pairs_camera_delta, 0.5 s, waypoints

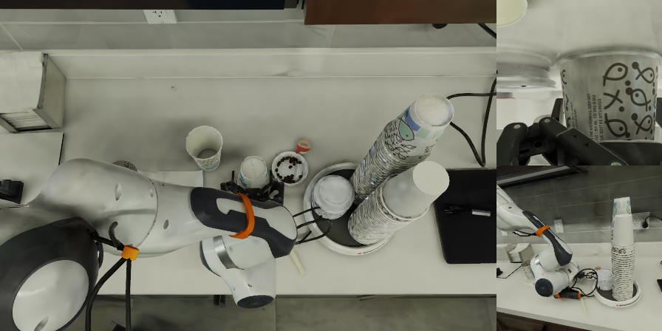R 9 18 974, -1 -69 73, -100 1 0, 84. Camera 953, -1 -36 -93

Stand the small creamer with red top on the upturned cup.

position x=+10 y=+43 z=-112 rotation rx=-5.8 ry=+0.1 rz=+4.5 grip=-24
